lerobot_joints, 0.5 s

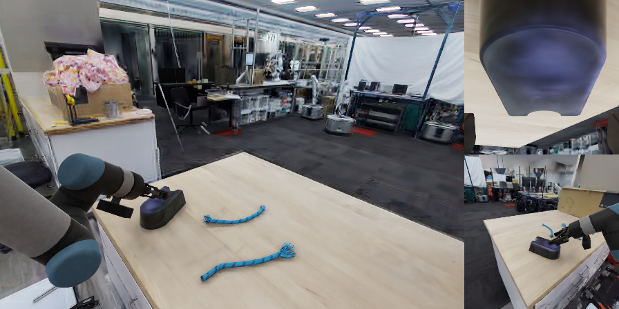R joints -182 -87 150 -199 -68 -200, 440 212 101, 68 36 -64, -46 89 0, 85. Camera 192 -407 512, 63 67 -39, 74 -67 5
{"j1.pos": -182.2, "j2.pos": -87.0, "j3.pos": 150.3, "j4.pos": -199.2, "j5.pos": -67.5, "j6.pos": -200.2, "grip.pos": 100}

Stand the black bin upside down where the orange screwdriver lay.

{"j1.pos": -183.1, "j2.pos": -92.9, "j3.pos": 150.5, "j4.pos": -193.4, "j5.pos": -66.8, "j6.pos": -200.9, "grip.pos": 100}
